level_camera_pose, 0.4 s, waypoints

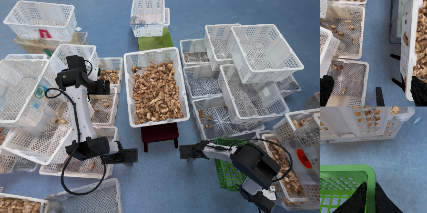R 519 961 -20, 65 76 6, 0 8 -100, 12. L -318 607 423, -3 90 44, 100 1 5, 94. Camera 1214, -2 88 47, 100 2 0
R630740245565576506500508400012 L421652356497590544600501505094

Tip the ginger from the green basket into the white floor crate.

R640764245578560517510515402000
